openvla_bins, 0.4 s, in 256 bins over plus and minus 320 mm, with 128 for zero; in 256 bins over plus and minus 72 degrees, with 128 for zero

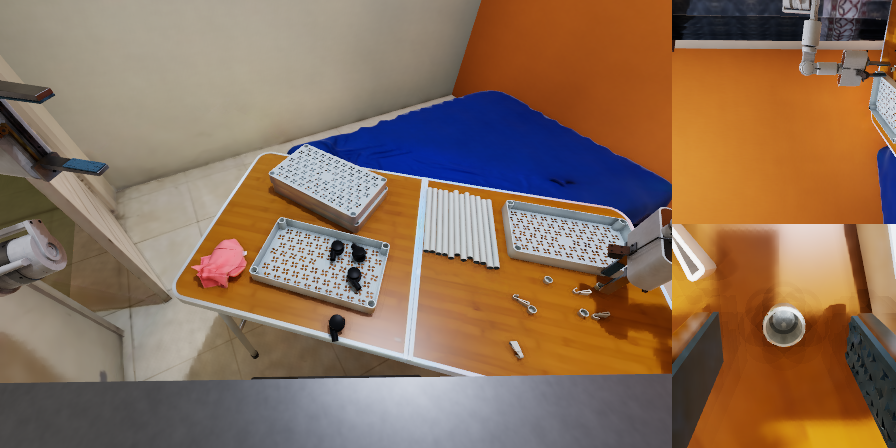R 654 135 699, 0 63 78, 54 -66 53, 46. L -329 -109 358, 98 16 -12, -1 64 77, 94. Base. Camera 668, 0 -63 -77

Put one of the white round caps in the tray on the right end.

128 133 134 128 128 128 106 128 128 128 128 128 128 255 128 128 128
